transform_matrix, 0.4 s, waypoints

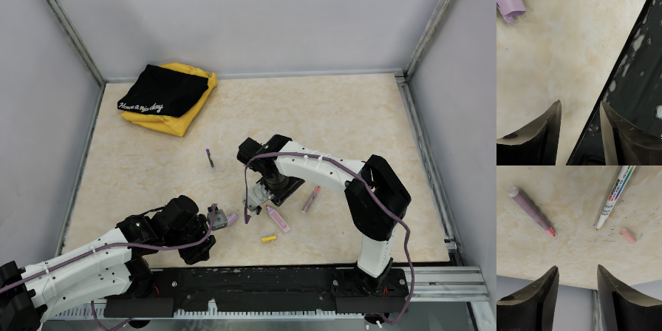R 266 -117 98, 17 -20 -97, 78 63 0, 37. L 84 132 52, 12 -56 -82, -89 -43 17, 36. Camera -162 -26 962, 49 4 -87, 0 -100 -4
right matrix: -0.604 0.780 0.165 0.266 0.754 0.626 -0.199 -0.117 -0.258 0.004 -0.966 0.098; gripper: 0.037
left matrix: 0.447 -0.887 0.119 0.084 -0.704 -0.431 -0.565 0.132 0.552 0.169 -0.817 0.052; gripper: 0.036

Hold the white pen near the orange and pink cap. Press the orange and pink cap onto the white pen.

right matrix: -0.555 0.828 0.082 0.274 0.816 0.561 -0.138 -0.115 -0.160 -0.010 -0.987 0.080
left matrix: 0.337 -0.924 0.182 0.104 -0.675 -0.372 -0.637 0.072 0.656 0.091 -0.749 0.062
